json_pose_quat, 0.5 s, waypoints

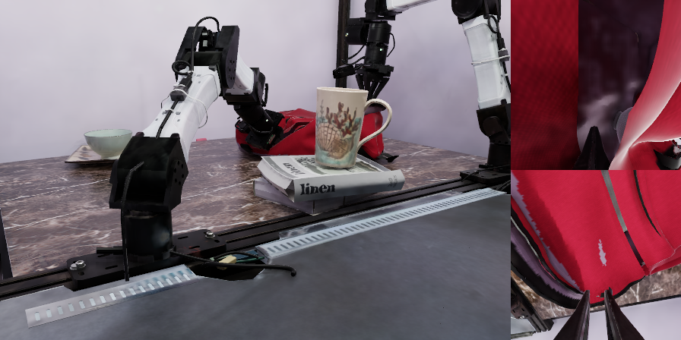R 357 -335 146, 0 15 -99, 96 -27 -4, 21. L 444 -103 26, 26 -70 -66, 9 -66 74, 0. Camera -552 563 269, 83 -49 -25, -51 -86 -1
{"right": {"position": [0.357, -0.335, 0.146], "rotation": [0.058, -0.796, -0.601, -0.046], "gripper": 0.021}, "left": {"position": [0.444, -0.103, 0.026], "rotation": [0.399, 0.906, 0.095, 0.104], "gripper": 0.000}}

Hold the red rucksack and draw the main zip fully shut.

{"right": {"position": [0.359, -0.347, 0.151], "rotation": [0.007, -0.810, -0.586, -0.015], "gripper": 0.022}, "left": {"position": [0.446, -0.086, 0.012], "rotation": [0.371, 0.917, 0.118, 0.092]}}
